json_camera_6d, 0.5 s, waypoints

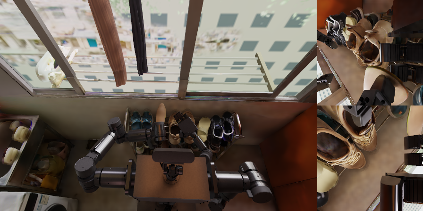R 171 130 1251, -3 3 100, 10 99 -3, 72, tips -59 -51 145, -79 -132 144, -55 -153 142, -5 -90 65. L 0 206 1272, 67 -54 50, -8 62 78, 0, tips -57 99 109, -54 108 108, -23 104 98, -11 105 33. Camera 1354, -2 -54 -84
{"right": {"position": [0.171, 0.130, 1.251], "rotation": [0.995, -0.097, 0.034, 0.098, 0.995, -0.025], "gripper": 0.072, "thumb": [-0.059, -0.051, 0.145], "index": [-0.079, -0.132, 0.144], "middle": [-0.055, -0.153, 0.142], "ring": [-0.005, -0.090, 0.065]}, "left": {"position": [0.000, 0.206, 1.272], "rotation": [0.737, 0.560, -0.378, -0.076, 0.625, 0.777], "gripper": 0.000, "thumb": [-0.057, 0.099, 0.109], "index": [-0.054, 0.108, 0.108], "middle": [-0.023, 0.104, 0.098], "ring": [-0.011, 0.105, 0.033]}}

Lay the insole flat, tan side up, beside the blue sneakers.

{"right": {"position": [0.171, 0.130, 1.251], "rotation": [0.995, -0.097, 0.035, 0.098, 0.995, -0.025], "gripper": 0.074, "thumb": [-0.059, -0.051, 0.145], "index": [-0.078, -0.132, 0.144], "middle": [-0.055, -0.152, 0.142], "ring": [-0.005, -0.090, 0.065]}, "left": {"position": [0.008, 0.263, 1.392], "rotation": [0.749, 0.536, -0.390, -0.056, 0.638, 0.768], "gripper": 0.000, "thumb": [-0.057, 0.099, 0.109], "index": [-0.054, 0.108, 0.107], "middle": [-0.023, 0.104, 0.098], "ring": [-0.011, 0.105, 0.032]}}
